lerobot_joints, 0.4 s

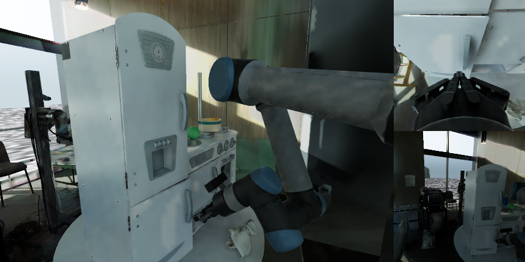R joints -214 -10 124 -251 -72 -16, 532 -107 -192, 75 -14 -64, -18 -98 0, 1. Camera 303 447 207, 38 -91 -17, -92 -38 -1
{"j1.pos": -214.3, "j2.pos": -9.9, "j3.pos": 123.7, "j4.pos": -251.2, "j5.pos": -72.0, "j6.pos": -16.4, "grip.pos": 1}

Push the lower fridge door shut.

{"j1.pos": -207.1, "j2.pos": -13.0, "j3.pos": 116.3, "j4.pos": -244.4, "j5.pos": -76.8, "j6.pos": -10.7, "grip.pos": 0}
